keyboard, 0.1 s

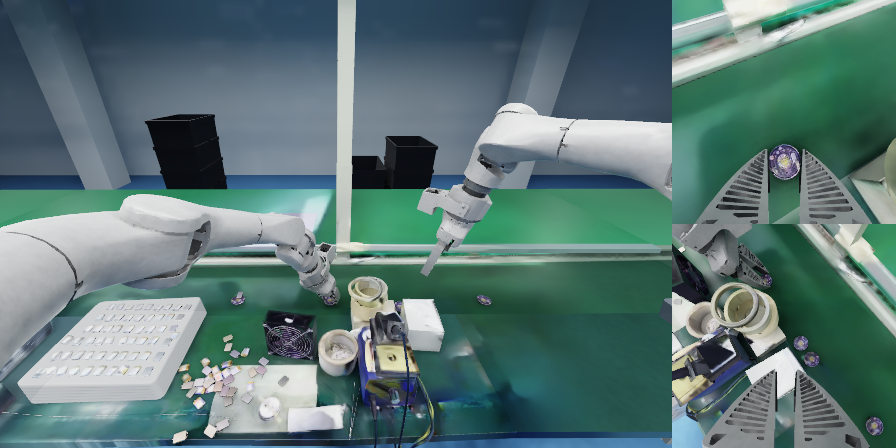R 247 434 593, -22 96 15, 57 0 82, 23. L -19 629 691, 22 88 43, 89 0 -46, 41. Base. Camera 652, 0 46 89, 100 0 0

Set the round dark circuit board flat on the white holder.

R> x1 L> a1 r17 s8 e2 x3
